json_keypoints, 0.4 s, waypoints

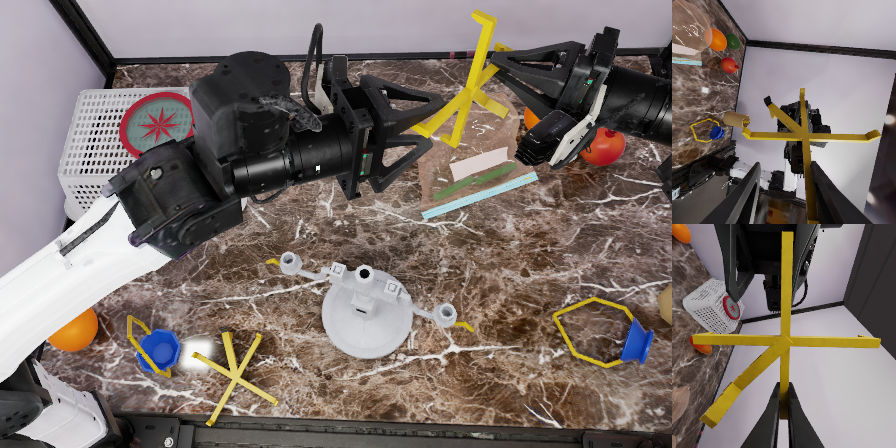R 360 -127 427, 38 93 1, 18 -8 98, 8. L 292 -49 423, 38 -90 -21, 22 -13 97, 50. Camera -6 -5 850, 41 8 -91, 4 -100 -7
{"right": {"points": [314.5, -238.3, 426.2, 357.2, -126.0, 413.6, 362.1, -128.2, 440.6]}, "left": {"points": [247.3, 59.8, 448.0, 300.0, -53.2, 457.3, 284.8, -44.0, 389.2]}}

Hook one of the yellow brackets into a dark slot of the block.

{"right": {"points": [314.5, -238.3, 426.3, 357.8, -126.3, 417.4, 361.4, -127.9, 437.0]}, "left": {"points": [250.9, 43.9, 461.0, 301.9, -69.0, 478.2, 288.7, -63.6, 409.3]}}
